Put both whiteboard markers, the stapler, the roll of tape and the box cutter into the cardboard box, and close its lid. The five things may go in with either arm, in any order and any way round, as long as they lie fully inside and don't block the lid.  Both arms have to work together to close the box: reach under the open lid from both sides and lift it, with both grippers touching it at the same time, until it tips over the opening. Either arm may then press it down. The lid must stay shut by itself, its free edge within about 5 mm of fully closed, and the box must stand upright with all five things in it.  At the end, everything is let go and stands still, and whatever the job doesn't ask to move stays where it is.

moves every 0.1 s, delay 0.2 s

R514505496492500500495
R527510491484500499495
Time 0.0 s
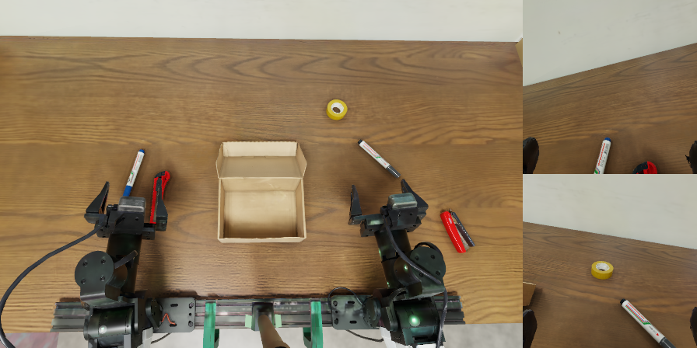C570 R570659301492512599598484510095 L446658298497512599596528499094

R519499492489497500500
R509486493492490499495
R511490492488488499495
R509491494491490498500
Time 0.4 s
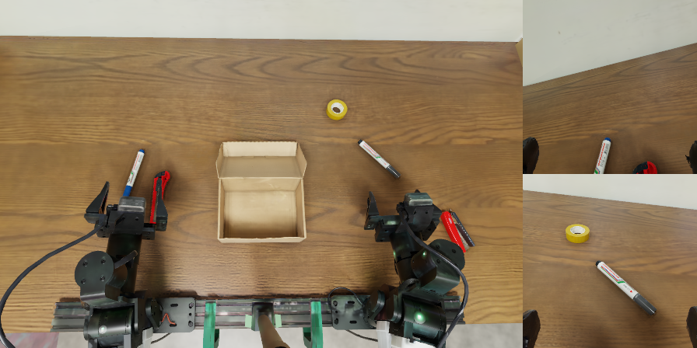C570 R581666298499532595599487506089 L446658298497512599596528499094

R509489495492488497495
R516491494489488496495
R515489497493491495500
R519489498493490493494
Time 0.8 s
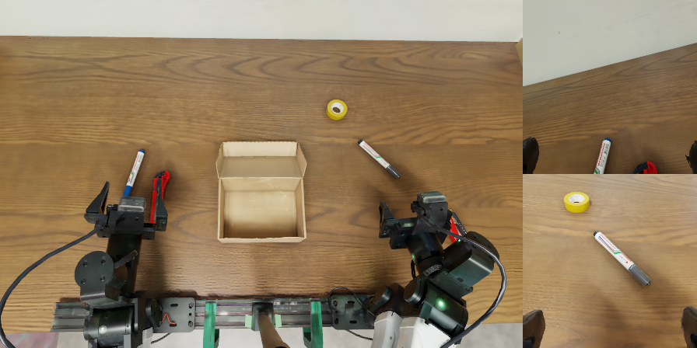C570 R589670293496552585599494508083 L446658298497512599596528499094

R525493495489491493494
R524490499492493493500
R527494498491493492495
R532497494487494492495
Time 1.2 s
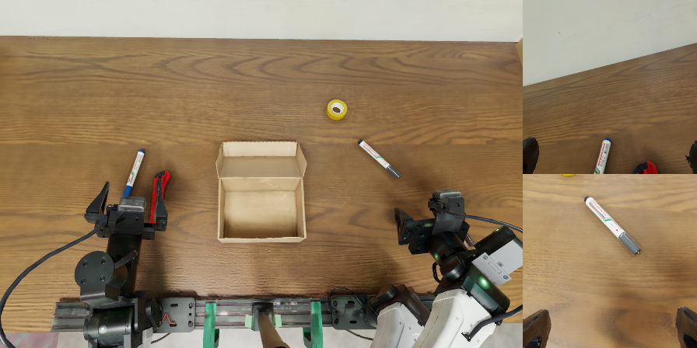C570 R596672291491566575599498514077 L446658298497512599596528499094

R530495497491495492500
R534499495488496491495
R537501492484496492495
R533498496488497492500
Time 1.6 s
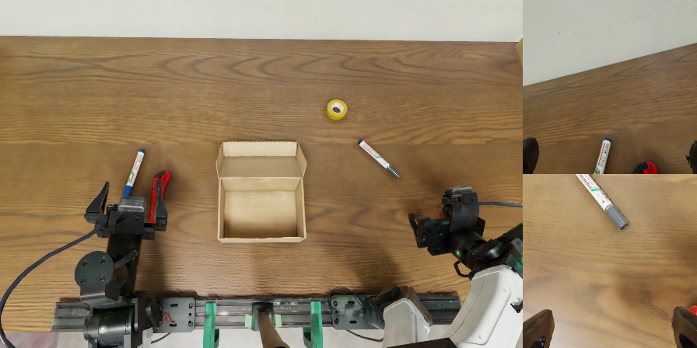C570 R603674288488576564598499519071 L446658298497512599596528499094

R536502493486497492495
R539504490482498493500
R534502493486499494500
R533502492486499494500
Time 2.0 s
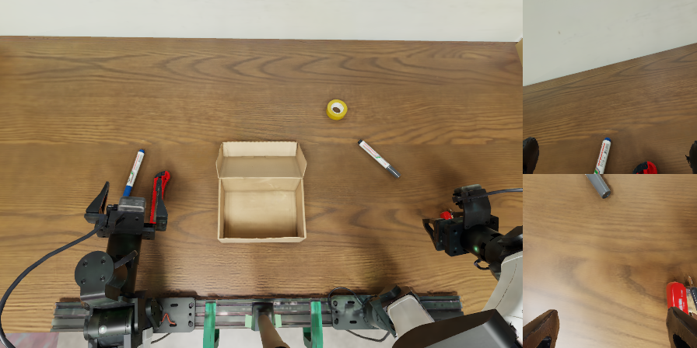C570 R612676286489587548598501521065 L446658298497512599596528499094

R532501492486499495500
R534502493486499495500
R526500495491499495500
R522499495492499495500
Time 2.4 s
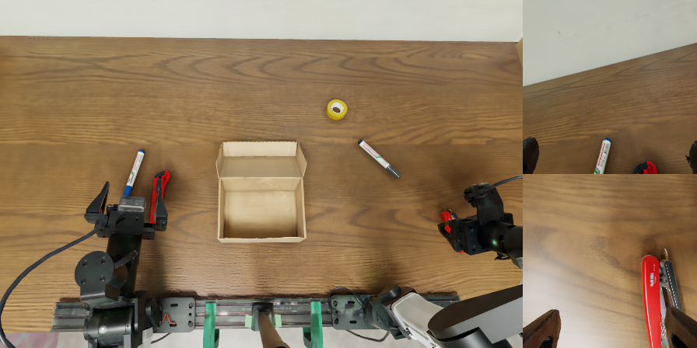C570 R621679284490594534597502522065 L446658298497512599596528499094

R520499495492500496500
R521499497493500497500
R519499497494500497500
R517498498495500497500
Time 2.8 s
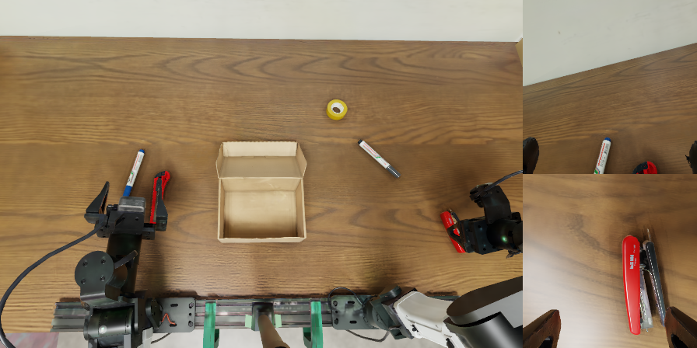C570 R625680282492597525597502523065 L446658298497512599596528499094

R516497498495500497500
R516497498495500498500
R516498498495500498500
R514498500497500497500
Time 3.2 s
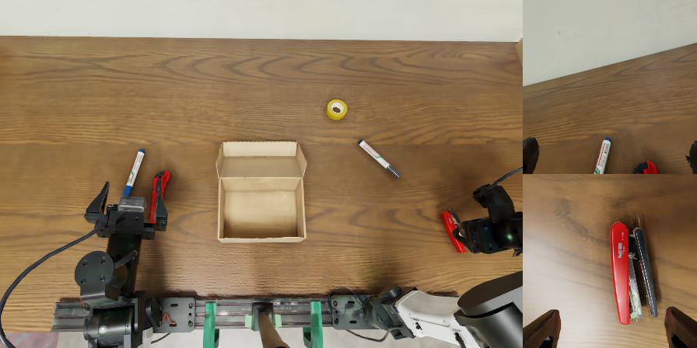C570 R628681280493598518597503523065 L446658298497512599596528499094

R511497500498500497500
R509495501
R508495502
R508495503
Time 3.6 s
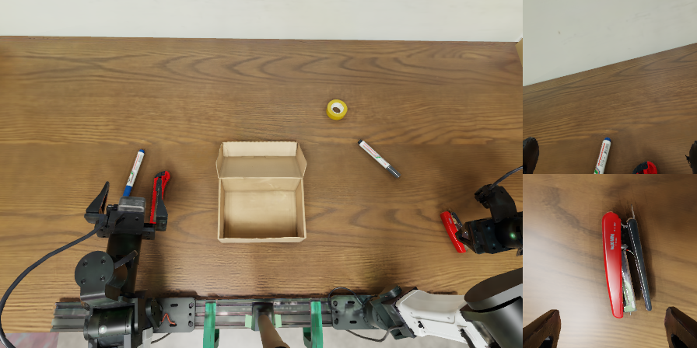C570 R630682280493599515597503523065 L446658298497512599596528499094

R507495503
R505496502
R503498501
hold
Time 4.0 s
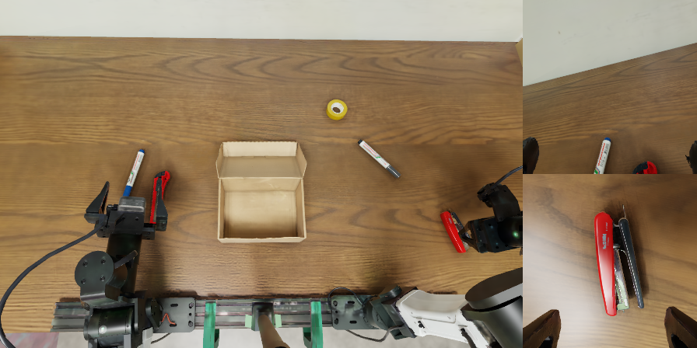C570 R632681280495599515597501523065 L446658298497512599596528499094

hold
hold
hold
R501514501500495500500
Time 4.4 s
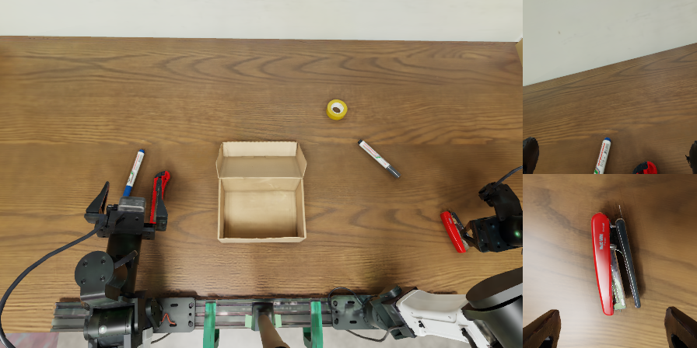C570 R632681280495599515597501523065 L446658298497512599596528499094

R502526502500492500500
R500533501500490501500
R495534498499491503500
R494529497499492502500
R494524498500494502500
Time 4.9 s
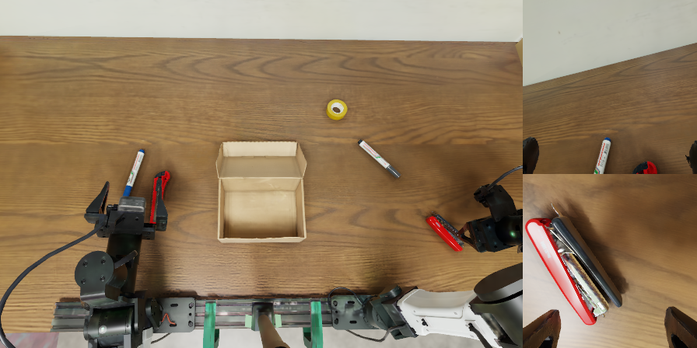C570 R634688281494599515595501530065 L446658298497512599596528499094

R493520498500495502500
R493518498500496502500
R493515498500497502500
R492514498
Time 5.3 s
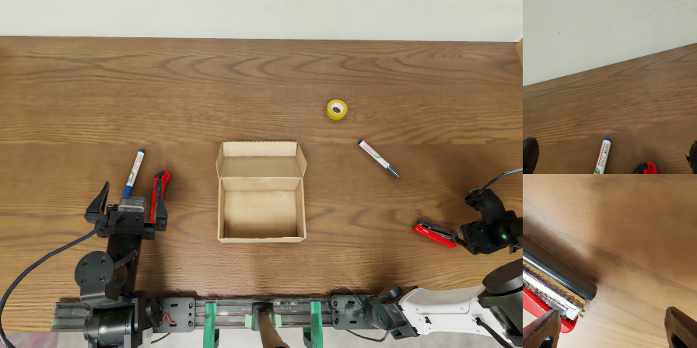C570 R634693281494599514593501535065 L446658298497512599596528499094

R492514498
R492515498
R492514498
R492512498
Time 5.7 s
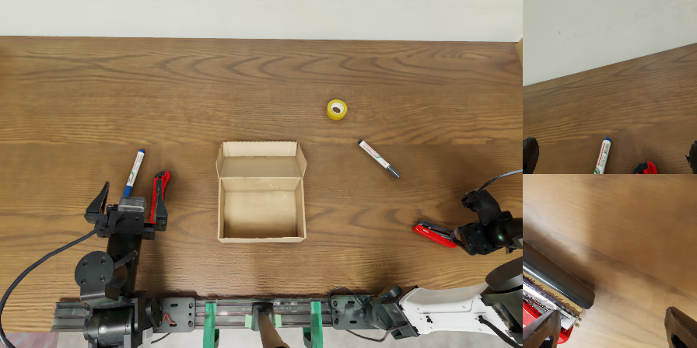C570 R634696281494599514593501537065 L446658298497512599596528499094

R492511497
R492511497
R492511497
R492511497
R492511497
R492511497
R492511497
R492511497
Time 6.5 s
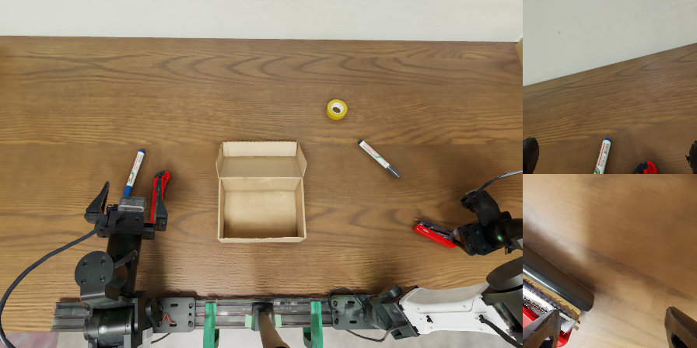C570 R634696281493599515593501537065 L446658298497512599596528499094

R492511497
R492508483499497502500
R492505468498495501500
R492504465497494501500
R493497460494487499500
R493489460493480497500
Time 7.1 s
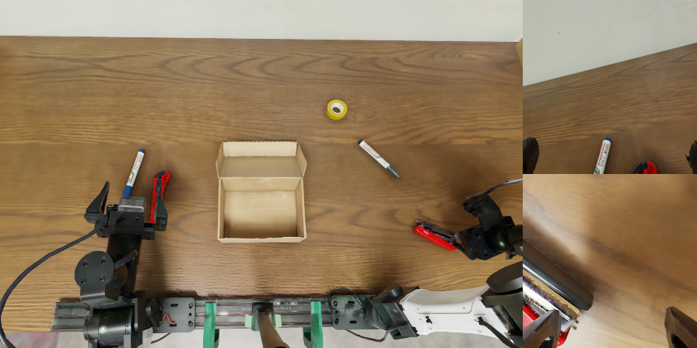C570 R635696277492598519593500537064 L446658298497512599596528499094

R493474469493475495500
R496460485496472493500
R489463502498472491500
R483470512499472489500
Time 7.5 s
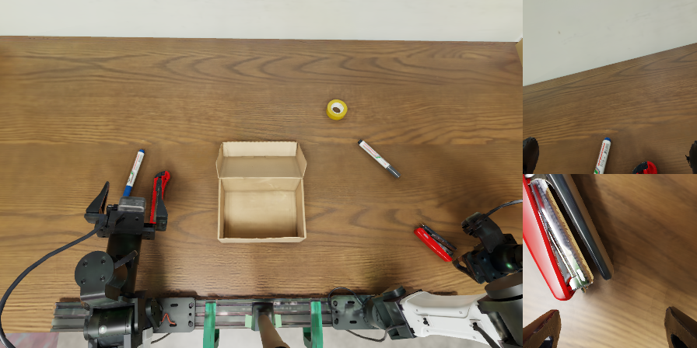C570 R630691266487599508584507554064 L446658298497512599596528499094

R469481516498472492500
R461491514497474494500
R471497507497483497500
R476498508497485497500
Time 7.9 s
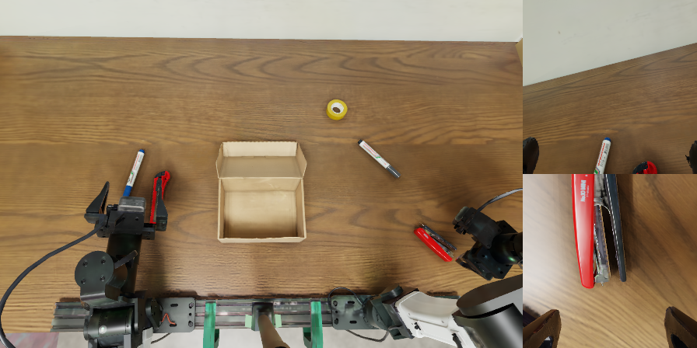C570 R624684271494600505564500576064 L446658298497512599596528499094

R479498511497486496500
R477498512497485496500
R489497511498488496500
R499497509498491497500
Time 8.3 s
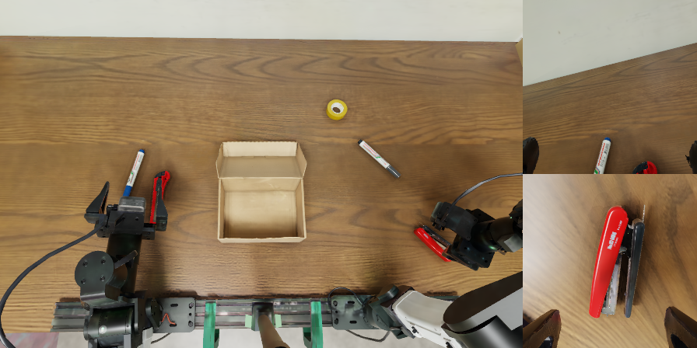C570 R617685276495600501550501587064 L446658298497512599596528499094

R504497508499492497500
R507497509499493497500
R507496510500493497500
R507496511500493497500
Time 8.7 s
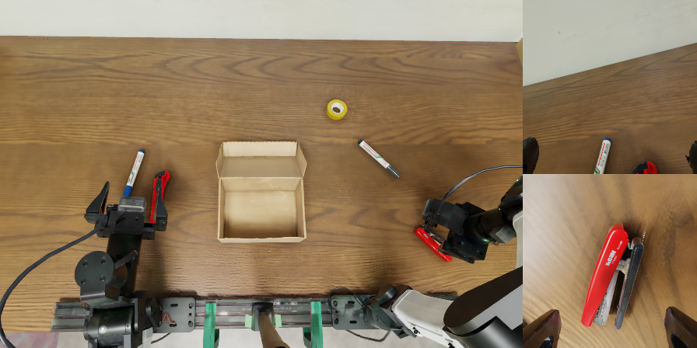C570 R616685277496600499543503590064 L446658298497512599596528499094

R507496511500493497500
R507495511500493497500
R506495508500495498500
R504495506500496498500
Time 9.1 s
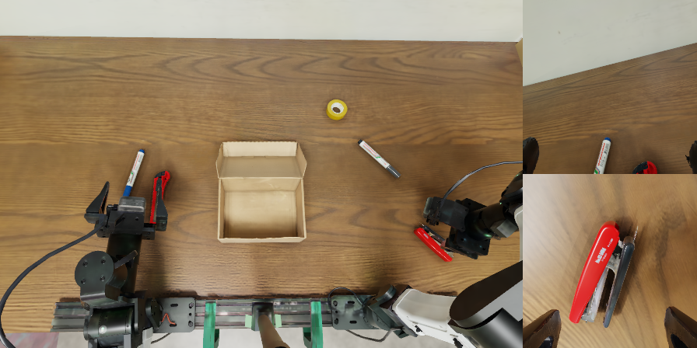C570 R618685280497600498538503592064 L446658298497512599596528499094

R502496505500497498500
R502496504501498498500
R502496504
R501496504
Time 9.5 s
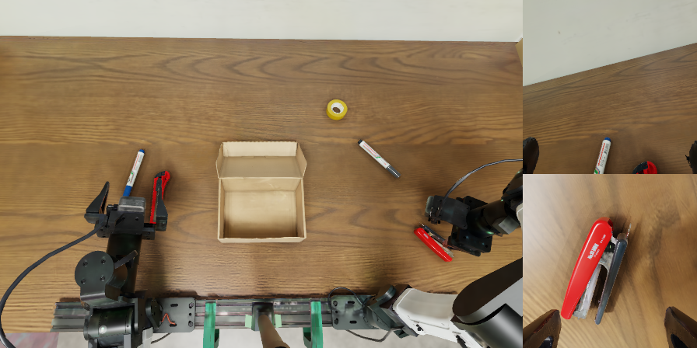C570 R619685280497600498536503593064 L446658298497512599596528499094

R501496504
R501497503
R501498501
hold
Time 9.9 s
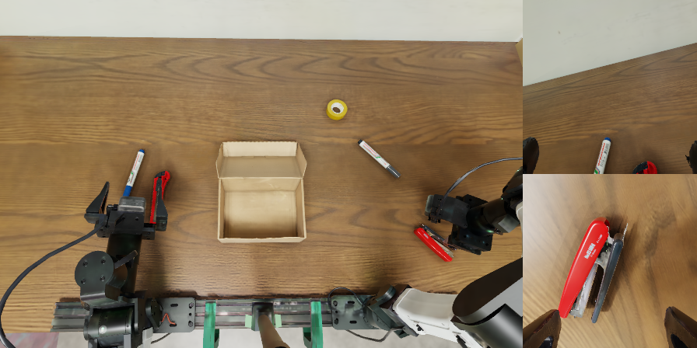C570 R619684281498600498535502594064 L446658298497512599596528499094

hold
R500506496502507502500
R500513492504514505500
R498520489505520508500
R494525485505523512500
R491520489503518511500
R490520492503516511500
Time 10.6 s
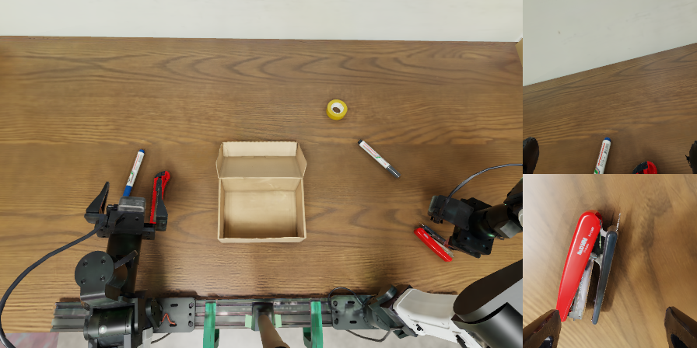C570 R621688279496600503548499588064 L446658298497512599596528499094

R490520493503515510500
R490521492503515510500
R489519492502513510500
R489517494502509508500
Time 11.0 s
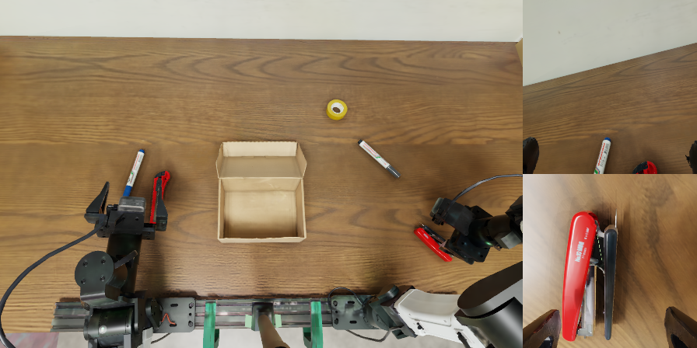C570 R621691278492599507559499581064 L446658298497512599596528499094

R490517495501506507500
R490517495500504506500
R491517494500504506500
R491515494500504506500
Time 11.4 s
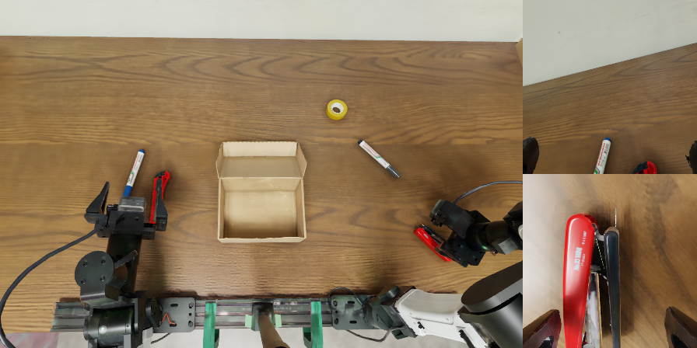C570 R621694277490599509563499578064 L446658298497512599596528499094

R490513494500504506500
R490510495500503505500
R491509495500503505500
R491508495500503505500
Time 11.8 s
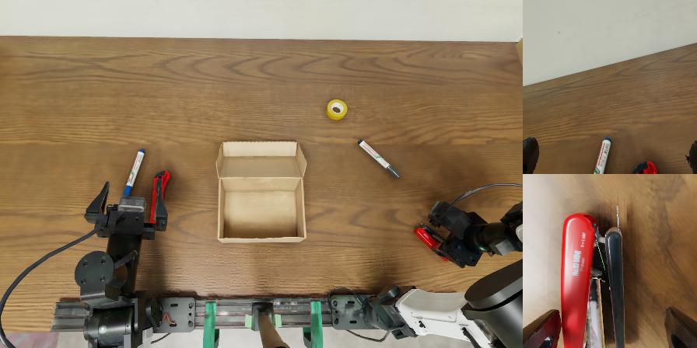C570 R621696277489599509563500577064 L446658298497512599596528499094

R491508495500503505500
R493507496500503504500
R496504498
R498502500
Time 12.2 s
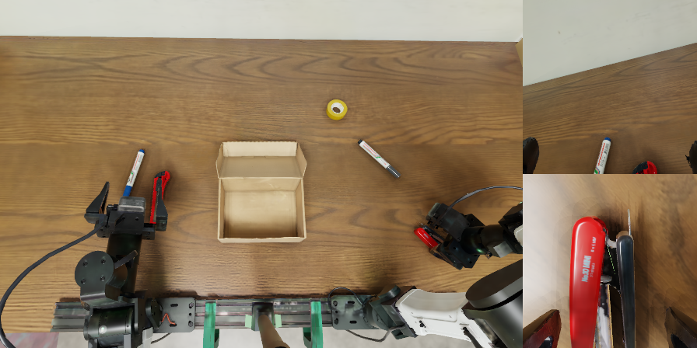C570 R619698276486599509565502576064 L446658298497512599596528499094

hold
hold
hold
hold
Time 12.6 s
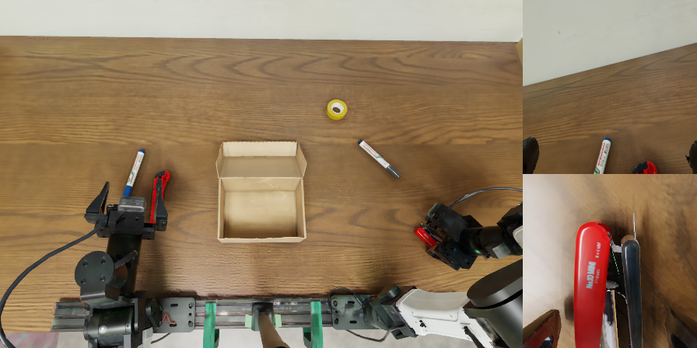C570 R618698276485598510566502575064 L446658298497512599596528499094

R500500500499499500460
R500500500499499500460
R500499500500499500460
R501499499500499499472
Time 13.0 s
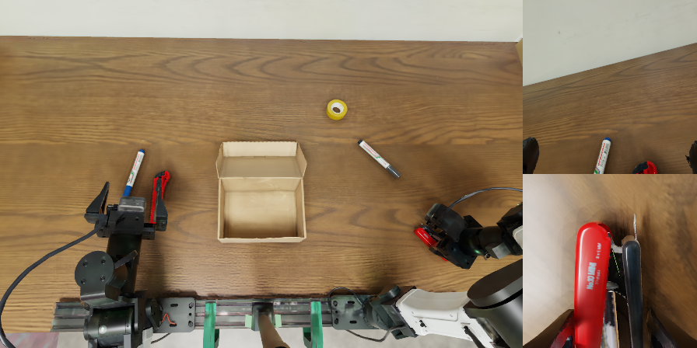C570 R618698276485598510566502575029 L446658298497512599596528499094

R500499500500499500472
R500499500500499500473
hold
R494486501500498499490 L500503500495499499500
R487473502501496499490 L500506501489499498500
R488467503502496498490 L499503501488498498500
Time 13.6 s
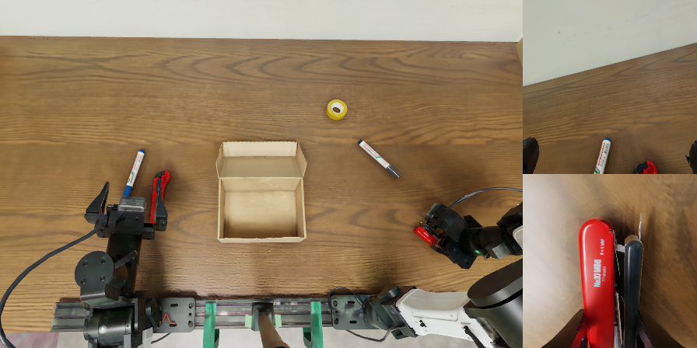C570 R618698276484598510566503575028 L446659298497513599596528499094

R485465509504494495490 L499492501491498498492
R479467512505493495490 L499488501492497498491
R472469512505492495490 L499490502491497497495
R468473511505493496490 L499490502491497497495
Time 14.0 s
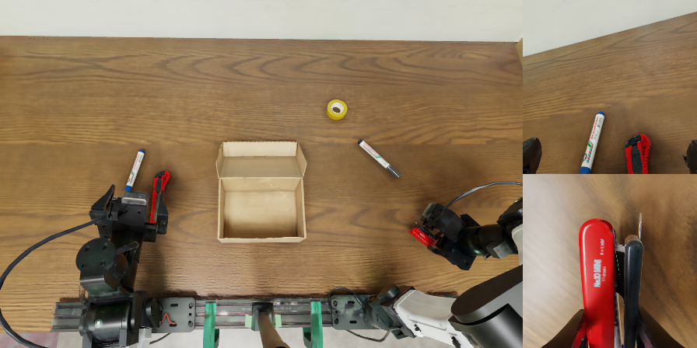C570 R610690275483598508560504580028 L446665298496532595597526495087

R463477508504494498490 L498490503490497497495
R460481506503495500490 L499490503491497497500
R459482505503495500490 L499490504491497497495
R458482505503495500490 L500491504491497497495
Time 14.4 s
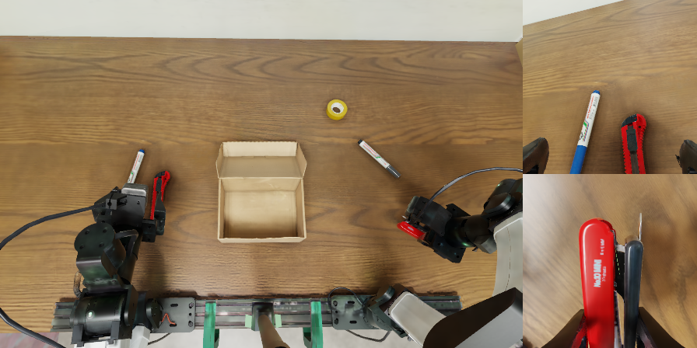C570 R599682278486599509550499587028 L445667297495547588597522494082

R459482505502496500490 L500490504491497497500
R459483504502497501490 L500490505491497498495
R459482505502497501490 L499490505491497498495
R461480506503498500490 L499491506491497498500
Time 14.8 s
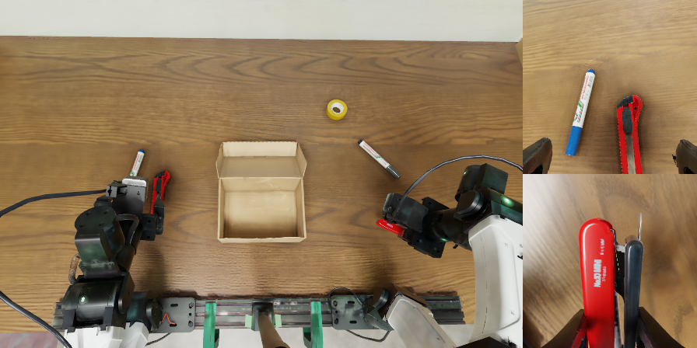C570 R585677280485599509540498592028 L446669297495560579598518493076

R462478508504498500490 L499491506491497497495
R463475510505498499490 L499491507491497497495
R464475510505498499490 L500491507492497497500
R463475510505499499490 L500492507491497497495
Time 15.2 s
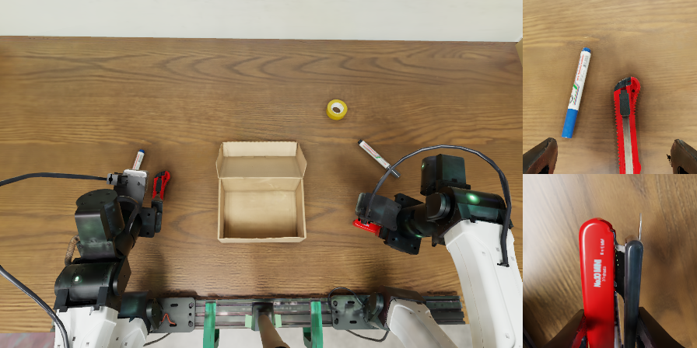C570 R571673281484598507530498595028 L445671296495573568599514492069

R463475509505499499490 L500492507491497497495
R464476509504499499490 L500492508491497498500
R464477509504499499490 L499492508492497498495
R463478509503498499490 L499492508492497497495
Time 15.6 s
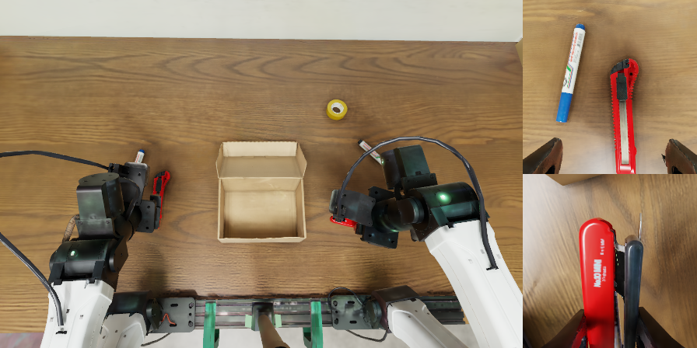C570 R558667283484598509521494598028 L445673296496583555599510492065

R463478508503498499490 L500493508491497497500
R463478509504498500490 L500492509491497497495
R462479510504497500490 L500493509491497497495
R462479510504497500490 L500494509492497497500
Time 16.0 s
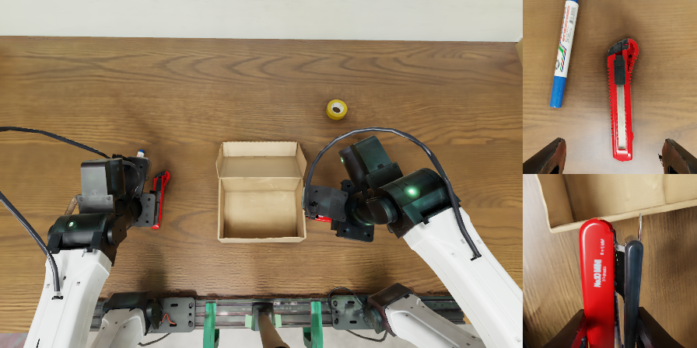C570 R545663285484598509513493599028 L445675296497591541600507493059

R461486512504496499490 L500495509491497497495
R462492514504496499490 L500496509491497497495
R464496516504496500490 L500496509492497497500
R474495515504498501490 L500494509496497497500
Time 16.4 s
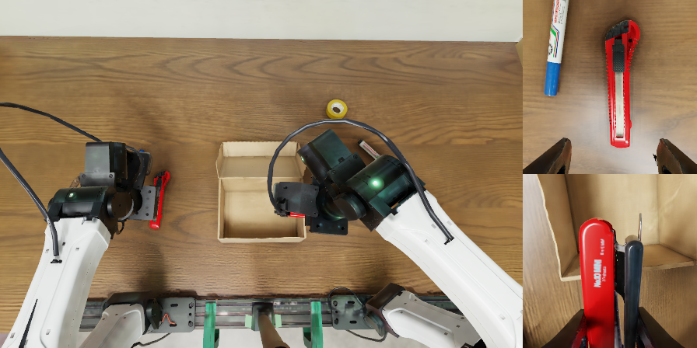C570 R532660286486599508504493600028 L445677296498597526600504494052

R480498514505498502490 L500497510498497497500
R483500514505499502490 L500499509499497498500
R483502514504498501490 L500502508499498498500
R486503512503499500490 L500501508
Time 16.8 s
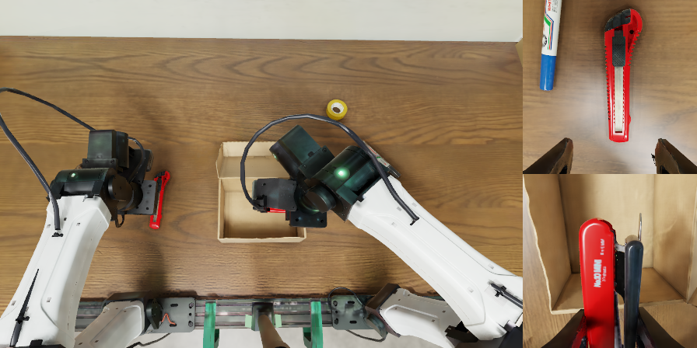C570 R525662290485599509501491600028 L445678296499598518600502495052

R487500511504499501490 L500500509501498498500
R488497511505499502490 L500500508
R489496510504498502490 L500501508500498498500
R489497509504498502490 L500500507
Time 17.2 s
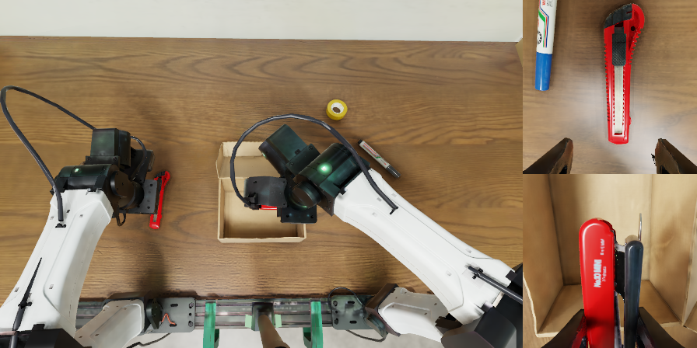C570 R522666292486599508500492600028 L445680296499599516600502496052

R489498509504498502490 L500501507
R489497509504498502490 L500500508501498498500
R492496507503498501490 L500499507
R493494506503499501490 L500499506
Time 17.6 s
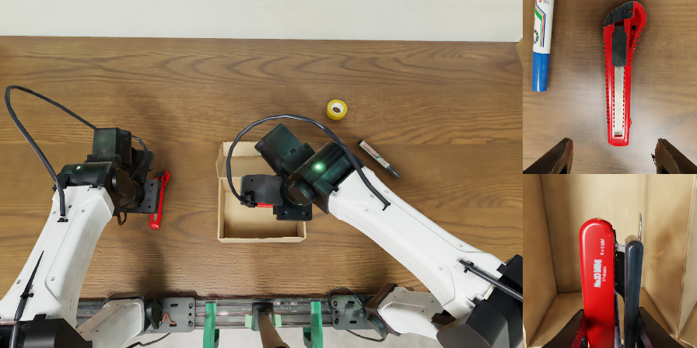C570 R521667293486599509499491600028 L445681296499599515600502496052

R493492505504499501490 L500497507502498498500
R493491506504499502490 L500496507502498498500
R494491506504499502490 L501496507
R494491506504499502490 L501496507
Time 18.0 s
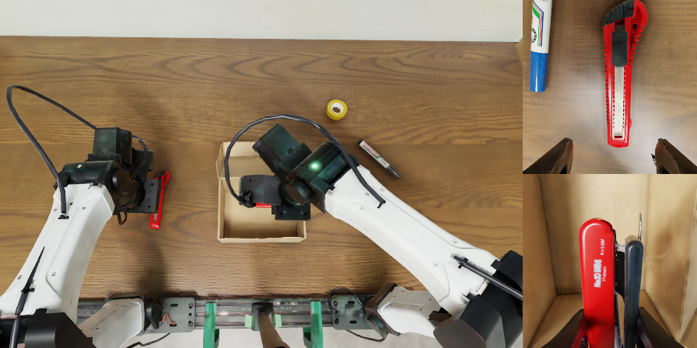C570 R520668293486599508498491600028 L445682296500599514600501496052

R495493505503499501490 L500496506
R497495503 L500496505
R498497502 L500498503
hold
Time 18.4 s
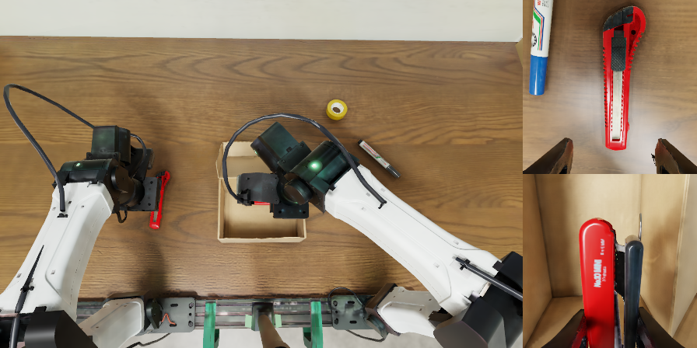C570 R519666295485598511498489599028 L445681297501599515600500498052

hold
hold
hold
R499515503502500500490 L501511501
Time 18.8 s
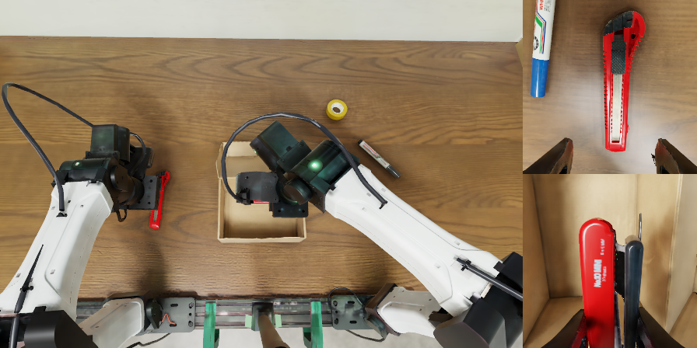C570 R519666295485598511498488599028 L445681298501599516600499498052

R497530506505501500490 L502521502
R501536502504501498490 L503525496
R507545496502501495490 L504533487495500500500
R506545499503502496490 L504534488495500500500
R507545499503502496490 L504534487495500500500
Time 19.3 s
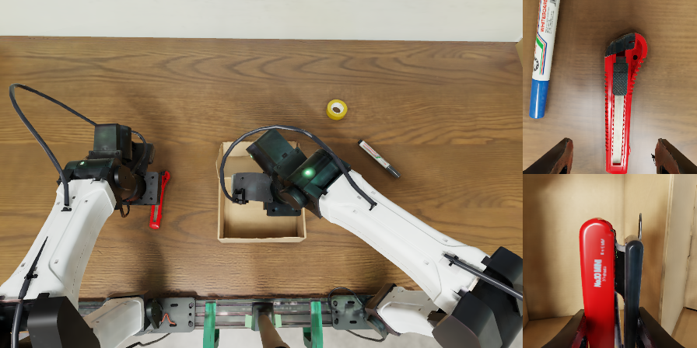C570 R515673299481596520497479598028 L445685302500598521600500499052

R510535496501502496490 L504526486494500500500
R510529495500503496490 L504521485495501501500
R508526495500503497490 L504518488496501501500
R508527494499502497490 L504519487495501501500
